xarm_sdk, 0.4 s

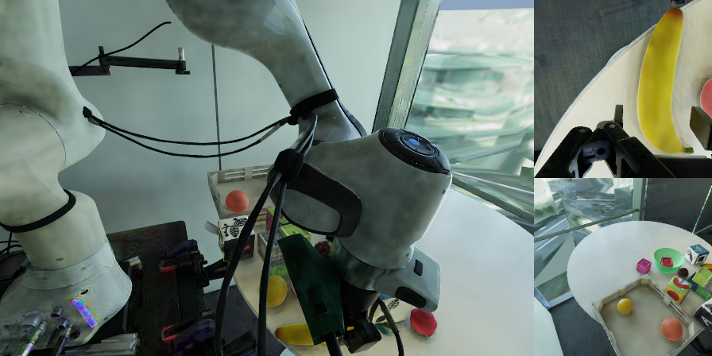R 413 -234 68, 2 15 -99, 12 98 15, 64. Camera 189 -449 493, 33 82 -47, 93 -36 4
arm.set_servo_cartesian([412.7, -233.6, 67.5, 171.2, 0.1, 172.8])
arm.set_gripper_position(619)

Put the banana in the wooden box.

arm.set_servo_cartesian([414.1, -225.7, 47.9, 170.7, 0.2, 173.2])
